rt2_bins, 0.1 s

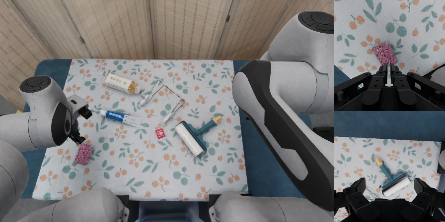R 329 -250 312, 0 1 -100, -100 0 0, 85. L 259 349 153, -17 9 -98, -61 -79 4, 7. Camera 66 3 884, 39 0 -92, -1 -100 -1

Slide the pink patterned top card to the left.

0 128 128 128 128 128 128 0 127 131 122 130 129 139 233
